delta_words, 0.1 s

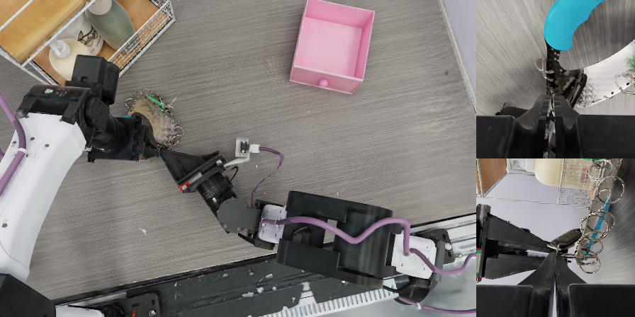R -132 656 121, -58 -3 82, 7 99 9, 2. L -168 656 128, 7 100 -2, 5 2 100, 3. Camera 745, 1 99 17, 100 -1 0

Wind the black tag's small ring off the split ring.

R right 6 up 8 near 1 tipaway 1 ccw 1 tipleft 2 close 2 L right 1 up 2 away 1 tipaway 1 cw 2 tipright 1 close 3
